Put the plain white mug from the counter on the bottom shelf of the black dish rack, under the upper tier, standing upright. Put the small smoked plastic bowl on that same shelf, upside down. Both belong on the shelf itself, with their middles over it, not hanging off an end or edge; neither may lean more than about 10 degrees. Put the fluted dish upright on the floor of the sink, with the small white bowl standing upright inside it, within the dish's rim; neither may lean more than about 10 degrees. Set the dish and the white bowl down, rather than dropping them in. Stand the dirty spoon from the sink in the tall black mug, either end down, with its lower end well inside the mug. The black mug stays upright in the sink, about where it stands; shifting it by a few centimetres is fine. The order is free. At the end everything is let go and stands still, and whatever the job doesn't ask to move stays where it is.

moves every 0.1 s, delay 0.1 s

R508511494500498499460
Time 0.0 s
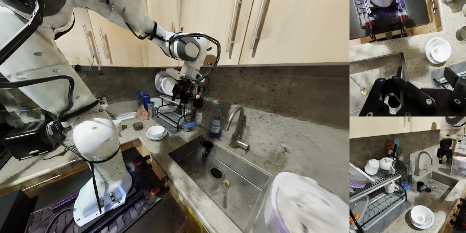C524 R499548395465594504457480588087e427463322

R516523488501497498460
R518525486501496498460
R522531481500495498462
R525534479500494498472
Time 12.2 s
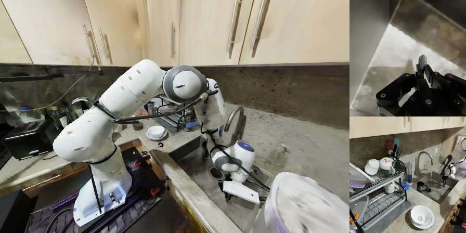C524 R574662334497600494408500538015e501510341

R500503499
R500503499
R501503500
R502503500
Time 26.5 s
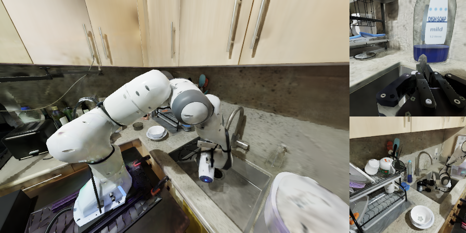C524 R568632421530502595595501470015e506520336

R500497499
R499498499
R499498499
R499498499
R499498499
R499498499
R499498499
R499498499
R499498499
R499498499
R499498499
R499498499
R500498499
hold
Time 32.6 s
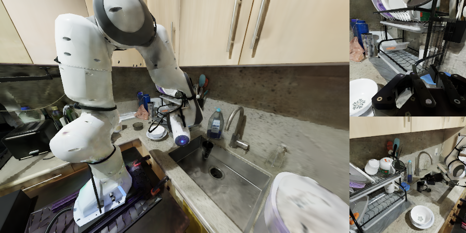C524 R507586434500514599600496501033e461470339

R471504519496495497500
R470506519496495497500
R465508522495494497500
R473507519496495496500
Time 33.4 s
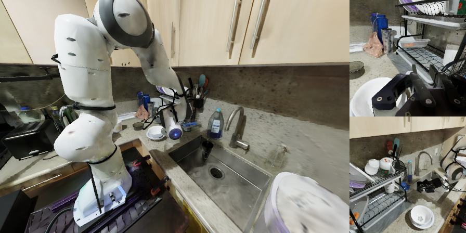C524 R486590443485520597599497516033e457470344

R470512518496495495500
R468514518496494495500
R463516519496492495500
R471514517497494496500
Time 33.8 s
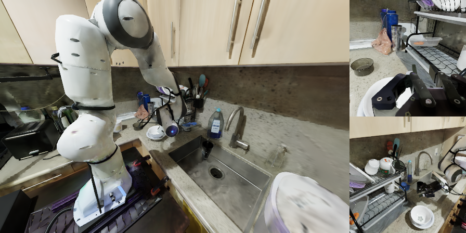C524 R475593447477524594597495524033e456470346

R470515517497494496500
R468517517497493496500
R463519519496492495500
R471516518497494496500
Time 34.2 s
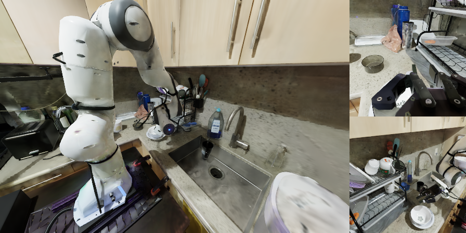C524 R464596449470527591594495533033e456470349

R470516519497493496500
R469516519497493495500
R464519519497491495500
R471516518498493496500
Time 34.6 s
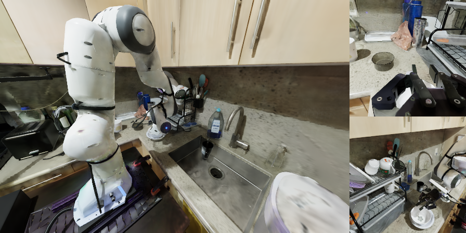C524 R453600452462531587591495541033e456471352

R468517518498492496500
R467518517498492496500
R461520517497490496500
R469517516498492496500
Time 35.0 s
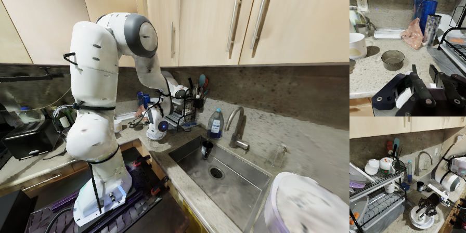C524 R443604454455533583587494549033e457473355

R467518516498491496500
R465519515498491496500
R460521515498489496500
R467518513499491496500
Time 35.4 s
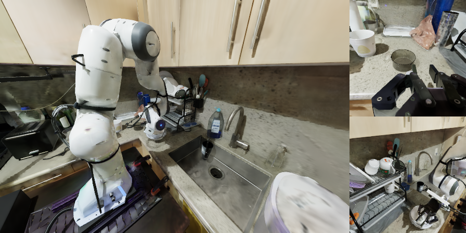C524 R432607455448536578582495557033e458475360

R465519513499490496500
R466519512499490497500
R466519512499490497500
R468518512499490497500
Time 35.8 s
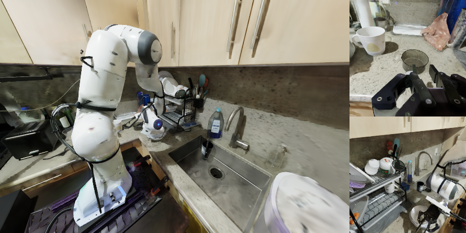C524 R421611456442538572576495564033e459478364

R477515512499492497500
R481514511500494497500
R485512511500495497500
R486511509500495497500
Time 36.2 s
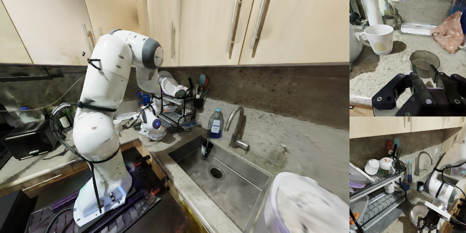C524 R414614457437539567571495570033e460481368

R487510509500495497500
R487510509500496497500
R488509509500496498500
R488509509500496498500
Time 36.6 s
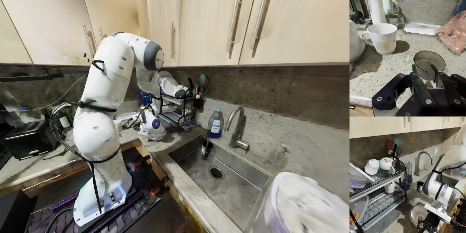C524 R411616457435539565569496572033e460482370

R489509508500496498500
R492508509500497497500
R494507508501498497500
R496506508
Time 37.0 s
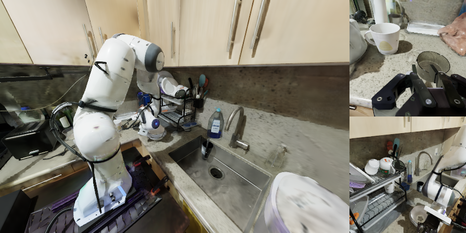C524 R408617458433540563567496574033e460484372

R497505508
R498505508
R498505508
R498504507
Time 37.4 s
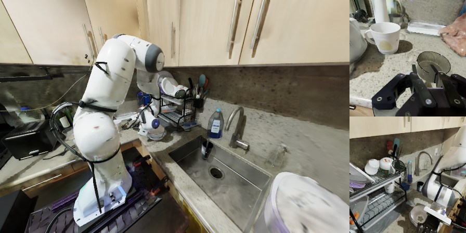C524 R408617458433540563567495574033e460484372

R498503505
R499502503
hold
hold
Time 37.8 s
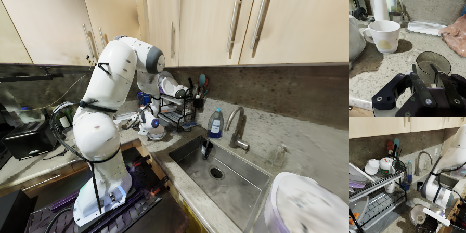C524 R407618460433541562566493575033e461485373

hold
hold
hold
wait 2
R493500506500501500490
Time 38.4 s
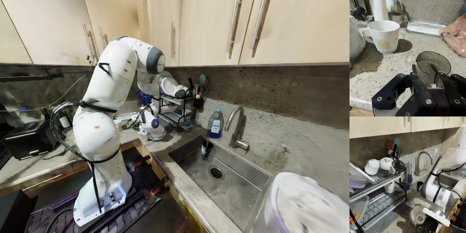C524 R407619460433541562566494575033e461485374

R485502513500500500490
R477505518499500500492
R472509522
R478509518
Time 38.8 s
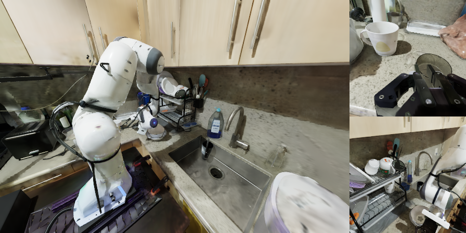C524 R404618463434541563567494574023e460486375

R482512517
R486514515
R489515515
R491513512
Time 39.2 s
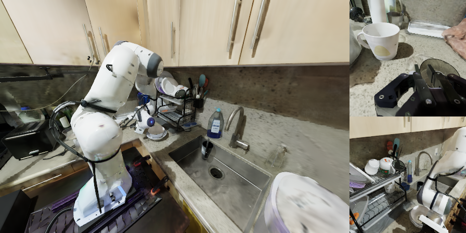C524 R398620467433541562566494575023e458489379

R493513510
R495513509
R496512508
R496513508
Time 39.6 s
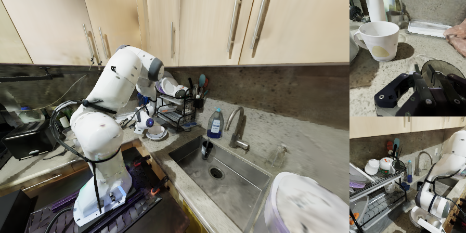C524 R395623469433541562566494575023e459493382

R496513507
R496513507
R497511506
R499508505
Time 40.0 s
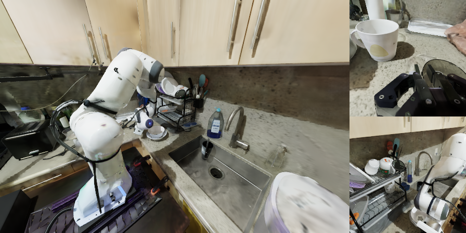C524 R394625470433541562566494575023e459495384

R500506504
R501505503
R501504503
R501504502
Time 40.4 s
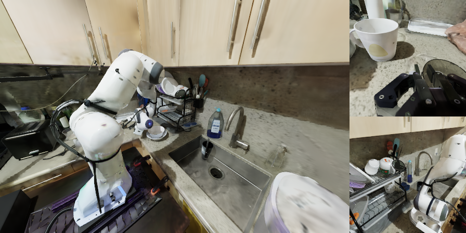C524 R393626471433541562566494575023e459496385

R500504502
R500503501
hold
hold
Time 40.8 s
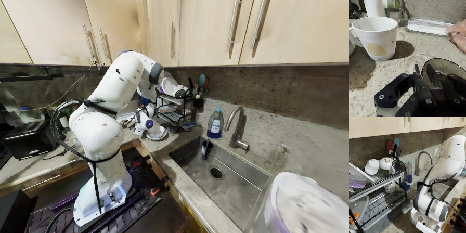C524 R394627471434541562566494575023e459496386

hold
hold
hold
R500499500500500501476
R500499500500500501476
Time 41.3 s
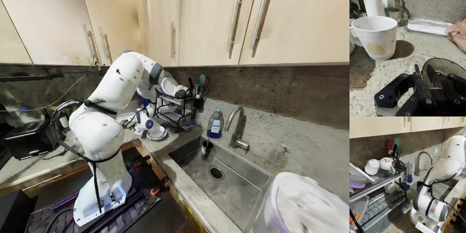C524 R394627472434541562566494575022e459497386

R500499500500500501479
R500499500500500501490
R500499499500500501494
R500499499500500501495
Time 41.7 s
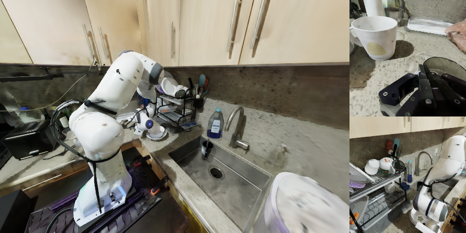C524 R394627472434541562566494575005e459497386

R500499499500500501495
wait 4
R500492499
R500486499
R500470499
R499455499
R500458497
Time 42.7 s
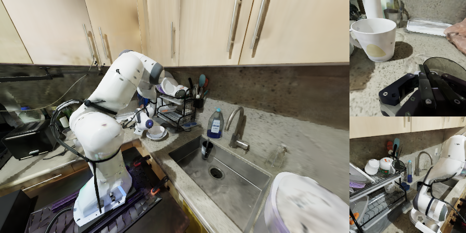C524 R394625473434540563567495574005e459496385

R500467494
R500480491499498498495
R500489491
R500493492
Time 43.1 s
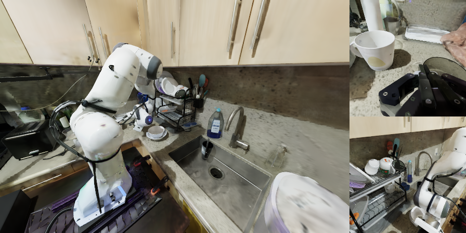C524 R394617473434539564567495574005e457490381

R500494493
R500493495
R500494497
R500495498
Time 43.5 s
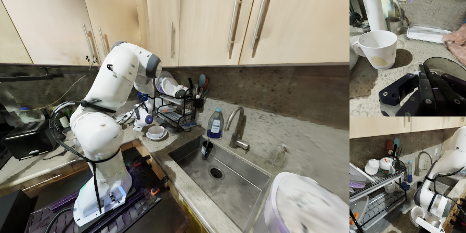C524 R394617472433540563567495574005e456489380

R500498499
hold
R500502500
R500502501
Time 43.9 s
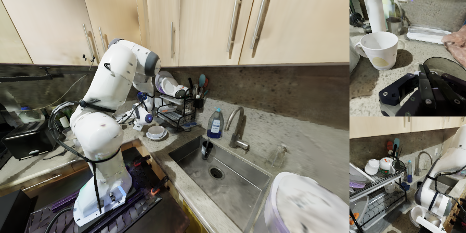C524 R394615471433541562566494575005e455487379

R500502501
R500502502
R499502502
R499502502
R500502502
R500502502
R500502502
R499502502
R500502502
R500501502
R500501502
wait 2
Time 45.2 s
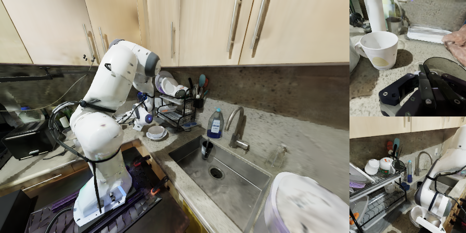C524 R394616471433541562566495575005e455488379

hold
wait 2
R503496503500497495495
R507492506499493492495
R511486511497489486495
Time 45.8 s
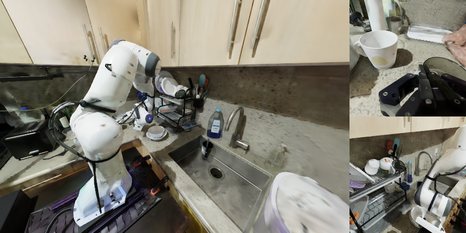C524 R394616472433542561565494576005e455488379

R513479514496486483495
R513474515496485480495
R511472513496484479495
R509473510496485478495
